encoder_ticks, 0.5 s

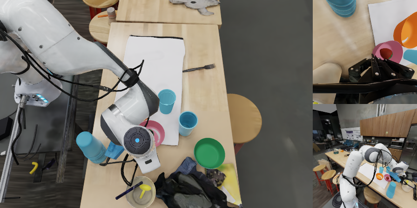R joints -30 24 -11 -113 20 128 -27, 465 -344 39, 2 23 -97, 45 87 21, 3. Camera 493 -591 902, 3 45 -89, 100 -7 0
1710,2325,1922,766,2270,3507,1740,3

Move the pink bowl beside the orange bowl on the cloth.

1709,2325,1925,761,2280,3518,1733,0
